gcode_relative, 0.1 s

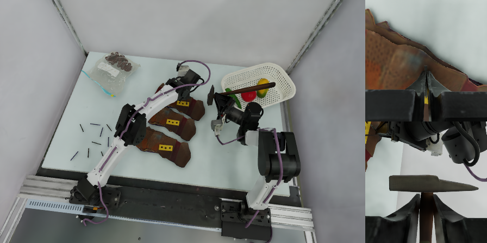R 452 -151 168, 49 87 -8, 5 6 100, 20. L 534 13 41, 65 12 -75, 14 -99 -4, 2. Camera -91 -43 955, 46 3 -89, 10 -99 2

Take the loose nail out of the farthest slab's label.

T1 G91 G1 X0.0 Y0.0 Z0.0 A0.0 B0.0 C0.0 S0.0
T2 G91 G1 X0.0 Y0.0 Z0.0 A0.0 B0.0 C0.0 S0.0
